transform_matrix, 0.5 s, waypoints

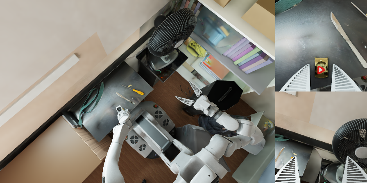R 357 -333 346, 94 0 -33, 10 -95 30, 119. L 577 65 30, 33 -9 -94, -24 -97 0, 53. Camera 415 35 1300, 15 -15 -98, -70 -71 0
right matrix: 0.314 0.100 0.944 0.357 0.316 -0.949 -0.004 -0.333 0.896 0.300 -0.329 0.346; gripper: 0.119
left matrix: 0.911 -0.243 0.335 0.577 -0.227 -0.970 -0.085 0.065 0.345 0.001 -0.938 0.030; gripper: 0.053

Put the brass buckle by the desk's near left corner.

left matrix: 0.910 -0.243 0.336 0.578 -0.228 -0.970 -0.083 0.065 0.346 -0.001 -0.938 0.020
